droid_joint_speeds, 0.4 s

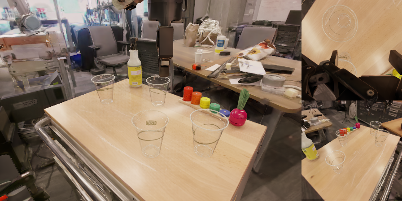R joints -8 2 1 -118 -1 117 42, 534 -73 216, -8 -3 -100, 73 68 -8, 87. Camera 216 -332 355, 64 61 -47, 68 -73 -2

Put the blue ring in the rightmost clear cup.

[0.01, 0.28, 0.02, 0.34, 0.01, 0.00, 0.50, 0.00]
